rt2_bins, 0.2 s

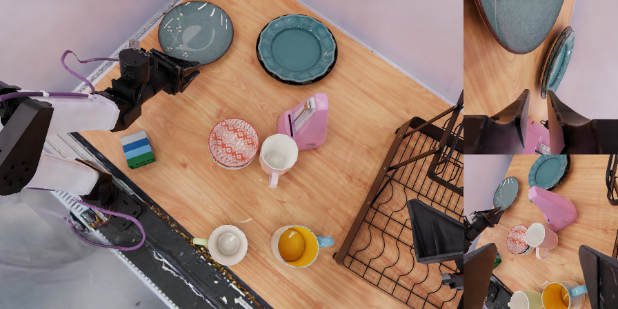R 323 -187 358, 73 62 -30, 38 -72 -58, 86. L 379 340 79, 88 11 -46, 45 6 89, 19. Camera 132 2 763, 19 17 -97, 65 -76 0

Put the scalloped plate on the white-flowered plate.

0 128 128 128 128 128 128 0 136 115 130 128 129 120 199
